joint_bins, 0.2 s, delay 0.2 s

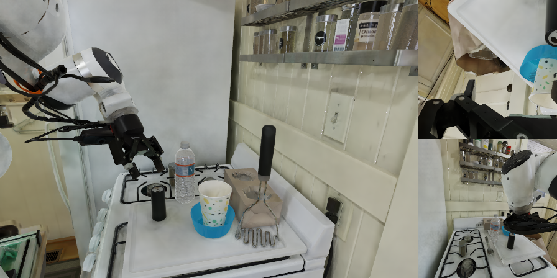R joints 92 -48 -60 -152 -74 82 120, 389 8 229, 24 -64 -73, 80 55 -22, 87. Camera 266 -540 513, 44 84 -32, 89 -45 3

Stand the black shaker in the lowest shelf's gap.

147 123 116 128 118 122 148 255
